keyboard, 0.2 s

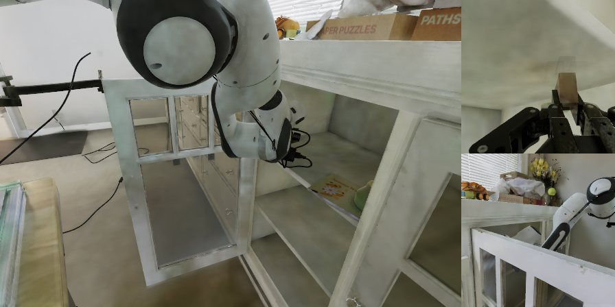R 208 334 779, 34 63 70, -90 1 43, 16. Camera 377, 1 45 89, 100 -2 0

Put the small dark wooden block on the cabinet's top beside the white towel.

> x16
